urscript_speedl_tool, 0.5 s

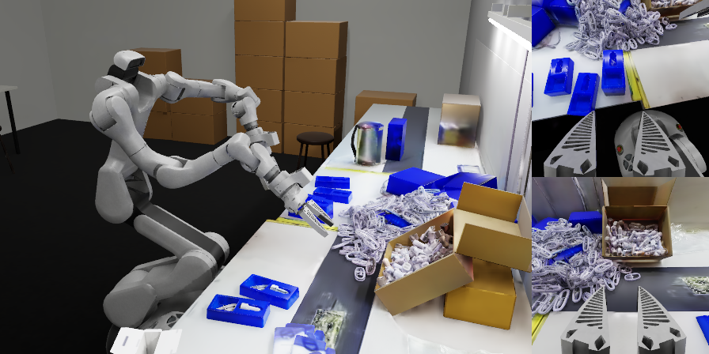R 202 710 1455, 71 65 -27, -35 1 -94, 70. L 31 715 1888, 36 91 -23, -53 0 -85, 98. Base. Camera 836, 0 34 94, 100 0 0

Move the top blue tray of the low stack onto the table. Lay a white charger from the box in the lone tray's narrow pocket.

speedl(in_tool([0.000, 0.000, 0.000, 0.00, 0.00, 0.00]), a=5) # right
rq_move(107) # right
speedl(in_tool([0.000, 0.000, 0.000, 0.00, 0.00, 0.00]), a=5) # left
rq_move(44) # left
set_base([0.044, -0.018, 0.018])
